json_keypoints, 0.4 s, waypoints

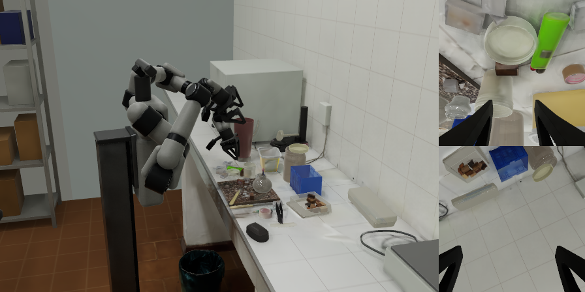R 277 -251 383, 78 4 -63, 29 86 41, 89. L 406 68 85, 34 -26 -90, 56 82 -3, 40. Camera -368 -1632 814, 35 87 -34, 93 -38 0
{"right": {"points": [183.7, -256.1, 458.7, 261.1, -298.2, 360.7, 292.4, -204.1, 405.5]}, "left": {"points": [365.3, 99.9, 193.8, 422.5, 92.9, 84.3, 388.6, 43.4, 86.2]}}

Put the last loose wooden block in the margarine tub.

{"left": {"points": [374.2, 88.7, 143.4, 432.6, 78.4, 34.6, 393.7, 30.6, 35.8]}}
